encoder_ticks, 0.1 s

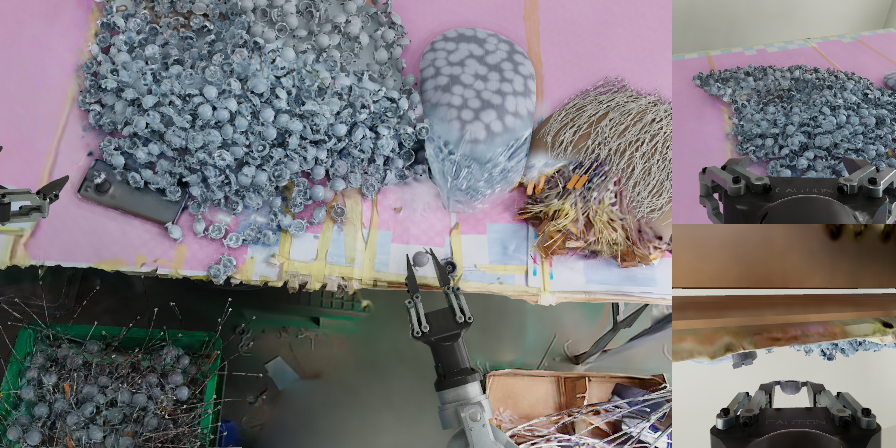R joints -52 54 -31 91 -160 -33 -37, 500 -62 47, 93 33 15, -33 94 0, 35. L joints 103 -9 -75 -99 -72 35 23, 533 448 233, 74 -31 -60, -36 -93 3, 101. Camera 121 38 1156, 36 2 -93, 6 -100 0
1461,2666,1699,3082,222,1677,1627,35,3225,1947,1190,924,1226,2450,2306,101

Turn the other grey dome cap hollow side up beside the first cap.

1453,2669,1699,3078,208,1660,1616,11,3225,1947,1190,924,1226,2450,2306,101
